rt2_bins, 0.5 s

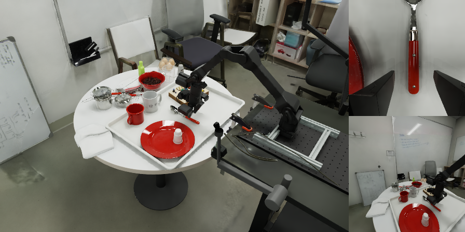R 450 45 50, 9 0 -100, 1 -100 0, 47. Camera -165 932 915, 49 -60 -63, -77 -64 1

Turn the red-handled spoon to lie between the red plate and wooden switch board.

0 127 128 149 128 128 128 78
